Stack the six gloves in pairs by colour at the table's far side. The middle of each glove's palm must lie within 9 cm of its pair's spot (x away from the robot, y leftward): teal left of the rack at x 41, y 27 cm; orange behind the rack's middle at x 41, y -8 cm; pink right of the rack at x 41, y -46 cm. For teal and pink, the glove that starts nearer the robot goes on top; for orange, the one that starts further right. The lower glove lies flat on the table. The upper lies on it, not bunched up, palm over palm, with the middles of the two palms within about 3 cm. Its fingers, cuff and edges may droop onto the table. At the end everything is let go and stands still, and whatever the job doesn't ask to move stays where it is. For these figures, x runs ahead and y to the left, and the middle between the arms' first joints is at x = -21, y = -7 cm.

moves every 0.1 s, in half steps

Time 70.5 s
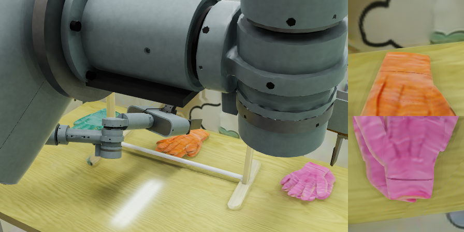C529 R590645463501600502422500563088e540505424 L509646513559537572578500437087e376621451

hold
hold
hold
hold
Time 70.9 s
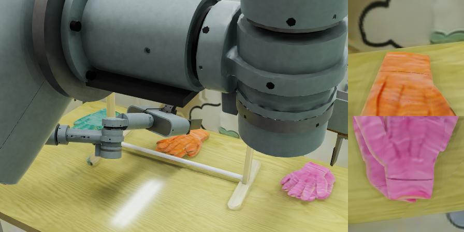C529 R590645463501600502422500563088e540505424 L509646513559537572578500437087e376621451

hold
hold
hold
hold
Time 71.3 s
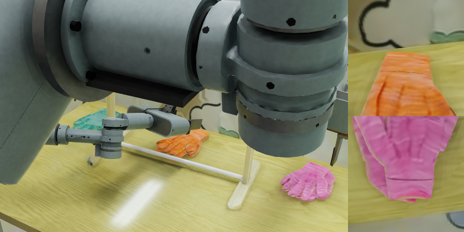C529 R590645463501600502422500563088e540505424 L509646513559537572578500437087e376621451

done
